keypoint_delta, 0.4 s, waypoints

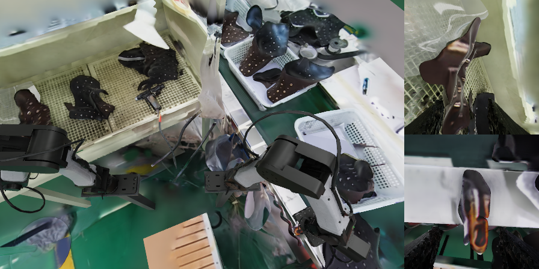R 364 814 23, 14 99 8, 45 1 -89, 60. L -664 697 291, -46 32 83, 18 -88 44, 45. Camera 880, 0 91 42, 100 0 0

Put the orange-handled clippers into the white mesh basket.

R509522501504500495500499503 L565486545545510527480542462
